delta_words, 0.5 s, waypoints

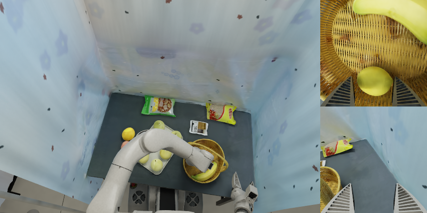R 457 1224 237, 35 60 72, 86 10 -50, 85. L 205 1328 395, 1 94 33, -51 29 -81, 80. Camera 1374, 1 87 48, 100 -1 0

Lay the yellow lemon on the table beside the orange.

R right 0 tipaway 0 open 1 L down 7 away 1 tipaway 0 close 16
